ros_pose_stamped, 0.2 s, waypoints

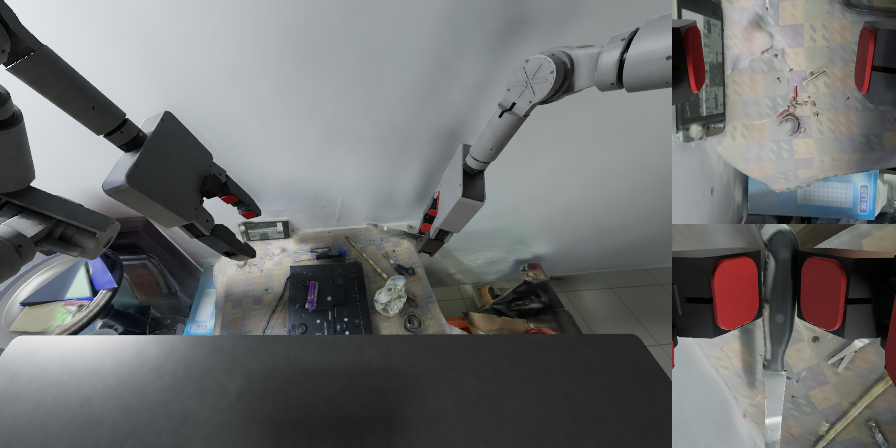R 519 -272 59, 4 3 -100, -94 33 -3, 3. L 476 213 161, 8 -31 -95, -100 -3 -8, 106. Base. Head 0 52. Camera 139 -1 638, 61 -1 -79, -1 -100 1
right_pose: {position: {x: 0.5192, y: -0.2723, z: 0.0594}, orientation: {x: -0.578, y: 0.815, z: 0.001, w: 0.027}}
right_gripper: {position: 0.0029}
left_pose: {position: {x: 0.4758, y: 0.2125, z: 0.1615}, orientation: {x: 0.703, y: -0.693, z: 0.140, w: 0.081}}
left_gripper: {position: 0.1060}
base: {forward: 0.0000, left: 0.0000, turn_left: 0.000}
head: {pan: 0.000, tilt: 0.906}

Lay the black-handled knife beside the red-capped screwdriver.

right_pose: {position: {x: 0.5178, y: -0.2725, z: 0.0712}, orientation: {x: -0.586, y: 0.810, z: -0.002, w: 0.032}}
right_gripper: {position: 0.0000}
left_pose: {position: {x: 0.4758, y: 0.2128, z: 0.1615}, orientation: {x: 0.703, y: -0.693, z: 0.140, w: 0.081}}
head: {pan: 0.000, tilt: 0.905}
